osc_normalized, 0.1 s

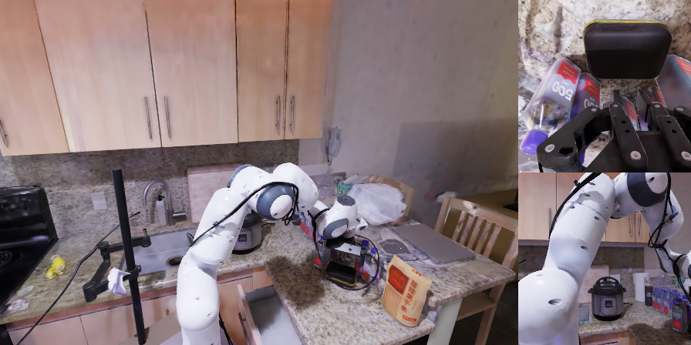R 687 -105 143, 35 11 -93, -30 96 0, 24. Camera -264 -537 836, 66 69 -29, 73 -69 0

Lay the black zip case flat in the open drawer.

[0.058, 0.013, -0.041, 0.000, -0.001, -0.005, -0.23]
